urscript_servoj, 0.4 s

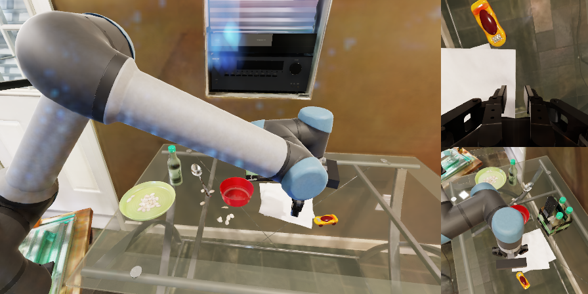R joints -196 -51 79 241 -90 28, 724 -67 72, 0 0 -100, -69 -72 0, 25. Camera 342 -405 549, 33 80 -50, 92 -39 -1
servoj([-3.4190, -0.8819, 1.3831, 4.2082, -1.5734, 0.4832])
rq_move(180)

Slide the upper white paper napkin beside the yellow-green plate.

servoj([-3.4179, -0.8691, 1.3820, 4.2003, -1.5732, 0.4832])
